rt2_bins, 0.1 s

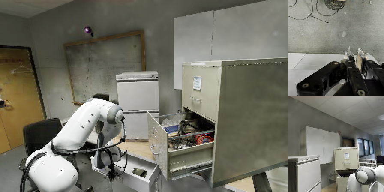R 423 183 -94, -1 -1 -100, -6 100 -1, 14. Camera -173 -562 784, 81 54 -23, 55 -84 -5

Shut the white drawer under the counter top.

0 132 129 129 128 128 128 217
